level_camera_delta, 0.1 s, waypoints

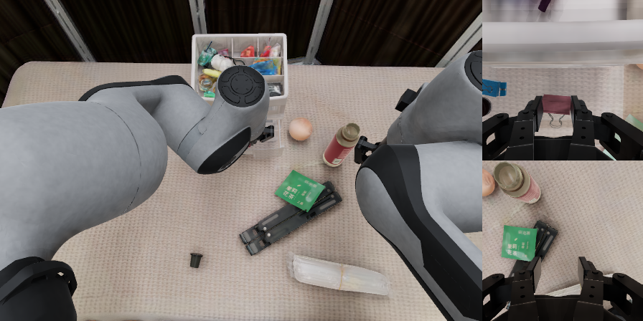R 247 593 204, 1 100 4, 86 1 -51, 40. L -2 733 343, 1 98 19, 100 -1 0, 30. Camera 839, -1 93 37, 100 1 0

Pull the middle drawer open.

R503499495496497501501 L500502504501500500485
